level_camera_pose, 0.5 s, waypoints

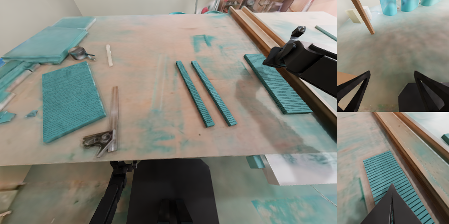R 502 312 466, 31 67 68, 91 -1 -40, 0. L -273 712 83, -8 53 84, 99 15 0, 100. Base. Camera 362, 0 87 50, 100 0 0
R626578366531567568591499460000 L432678271492553584599515500100 B500500500

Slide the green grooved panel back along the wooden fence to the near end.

R625583362529563572592502461000 L432678271492553584599515500099 B500500501
